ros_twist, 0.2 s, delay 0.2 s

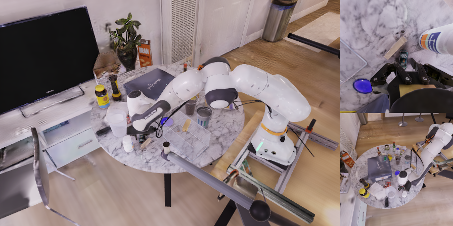R 601 340 12, 0 0 -100, 73 68 0, 47. Camera -80 898 1074, 45 -55 -70, -78 -63 0

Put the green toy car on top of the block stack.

twist: {linear: {x: 0.001, y: -0.002, z: 0.002}, angular: {x: 0.00, y: 0.00, z: 0.00}}
gripper: {position: 0.047}
